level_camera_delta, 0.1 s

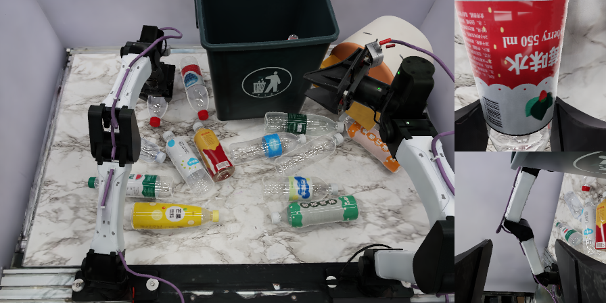R 180 637 517, -81 6 58, 21 96 18, 70. L -211 947 712, 1 94 33, 100 1 -5, 53. Camera 974, 0 87 48, 100 0 0

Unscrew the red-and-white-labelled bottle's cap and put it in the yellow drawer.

R485526434473481524500 L501494499500500499485
